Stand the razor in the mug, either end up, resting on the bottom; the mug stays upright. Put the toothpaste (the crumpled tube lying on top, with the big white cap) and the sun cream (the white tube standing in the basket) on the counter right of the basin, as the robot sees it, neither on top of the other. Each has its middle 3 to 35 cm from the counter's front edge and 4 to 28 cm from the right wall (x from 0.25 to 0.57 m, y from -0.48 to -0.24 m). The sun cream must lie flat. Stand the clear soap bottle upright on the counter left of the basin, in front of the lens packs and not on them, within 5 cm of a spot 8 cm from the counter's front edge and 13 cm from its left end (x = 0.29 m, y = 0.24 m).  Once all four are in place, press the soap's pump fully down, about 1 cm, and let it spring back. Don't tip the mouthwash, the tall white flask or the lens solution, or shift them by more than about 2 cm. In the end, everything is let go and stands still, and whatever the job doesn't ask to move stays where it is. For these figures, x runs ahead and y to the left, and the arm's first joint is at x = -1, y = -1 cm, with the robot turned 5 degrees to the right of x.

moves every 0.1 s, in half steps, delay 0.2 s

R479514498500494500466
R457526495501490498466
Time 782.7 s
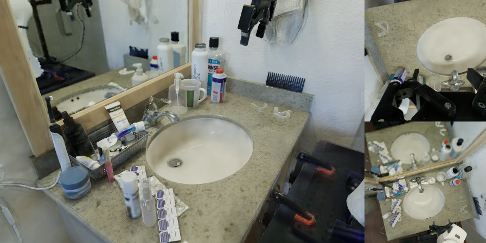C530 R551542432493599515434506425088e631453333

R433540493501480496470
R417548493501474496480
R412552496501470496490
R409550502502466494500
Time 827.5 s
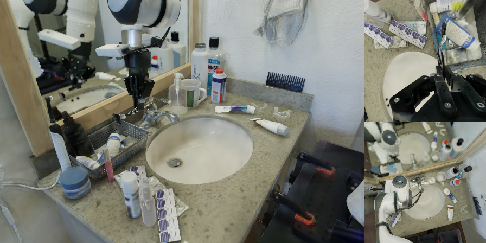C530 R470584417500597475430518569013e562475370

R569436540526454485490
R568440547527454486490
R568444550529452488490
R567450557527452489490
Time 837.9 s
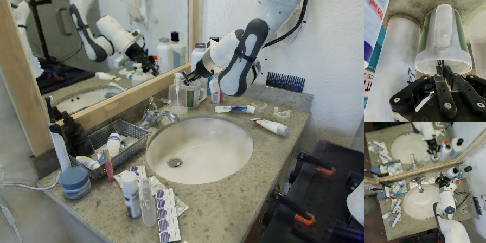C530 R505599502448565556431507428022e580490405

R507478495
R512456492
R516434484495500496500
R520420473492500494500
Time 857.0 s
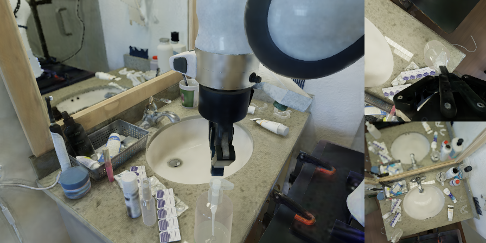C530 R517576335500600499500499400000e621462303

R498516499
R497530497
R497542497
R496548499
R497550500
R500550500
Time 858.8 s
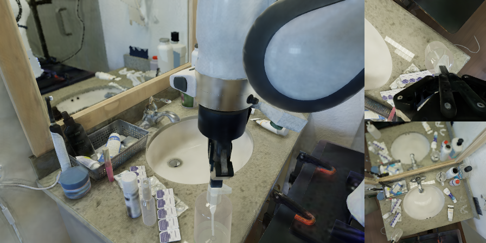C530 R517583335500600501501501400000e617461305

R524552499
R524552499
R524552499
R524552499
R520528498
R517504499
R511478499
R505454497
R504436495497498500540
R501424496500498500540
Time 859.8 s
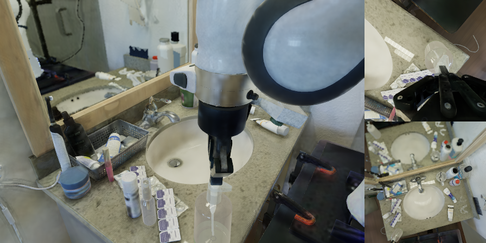C530 R517579335501600500499500400002e620461304

R501420496502496501540
R501422496500496503540
R502438494500498503540
R504452495500498503540
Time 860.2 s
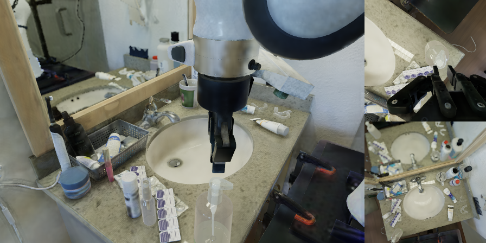C530 R517569335501600500500500400032e624463302

R504472495500498503540
R504486495499498502536e514496509
R504496495499498502527e508494512
R502500494497498500517
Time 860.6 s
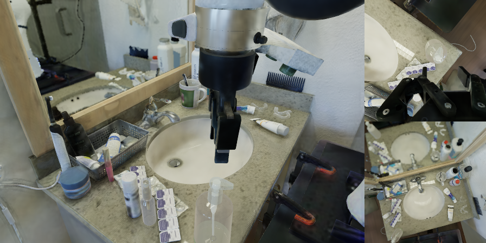C530 R517563335500600501500501400070e627465300

R502502494497500500508
R502502494
R502504494
R504504495
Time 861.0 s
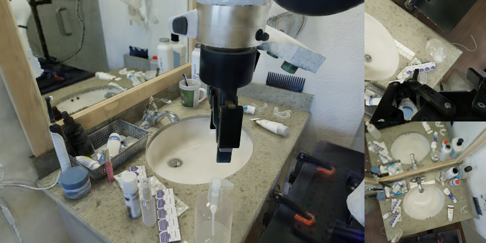C530 R517562335500600501500501400087e628464300

R503506497
R500506500
R499504502
hold
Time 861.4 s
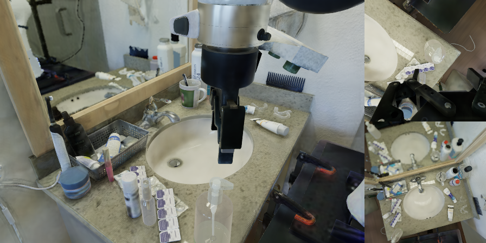C530 R518563334500600500500500400087e628464301

R496500502
R496500502
R496500502
R496500502
R496500502
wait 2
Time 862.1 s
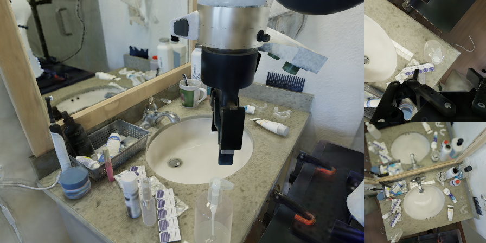C530 R517563334500600499500499400087e628464302

hold
hold
hold
hold
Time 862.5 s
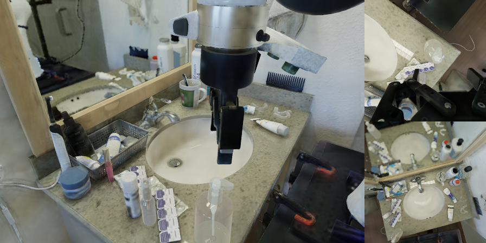C530 R517563334500600500500500400087e628464302

hold
hold
hold
hold
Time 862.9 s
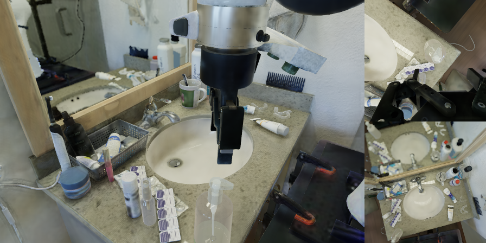C530 R517563334500600500500500400087e628464302

hold
hold
hold
hold
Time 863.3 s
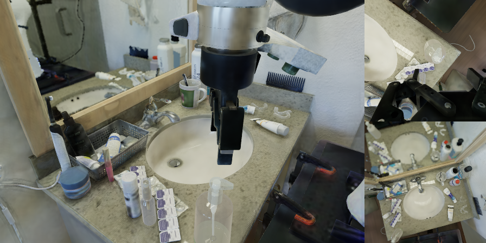C530 R517563334500600500500500400087e628464302

hold
hold
hold
hold
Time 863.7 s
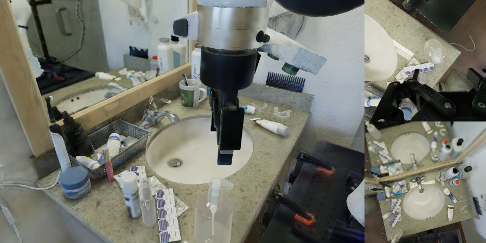C530 R517563334500600500500500400087e628464302

done
